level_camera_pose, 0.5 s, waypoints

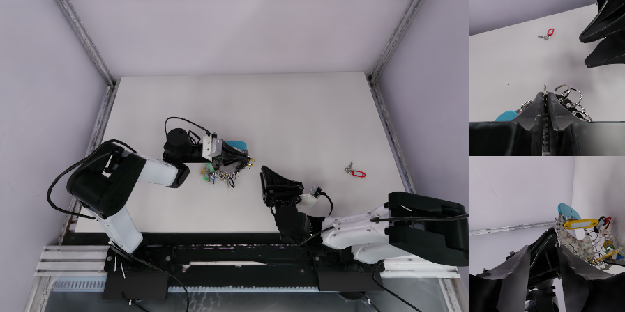R 74 689 327, -9 8 99, -7 99 -8, 26. L 5 688 388, 100 -4 -3, -2 24 -97, 2. Camera 853, -3 87 49, 100 3 0
R519672332491508599493599492026 L501672347600496497498524403002

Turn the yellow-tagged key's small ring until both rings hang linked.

R520673332495507600494600493026 L501672347600496497498524403000
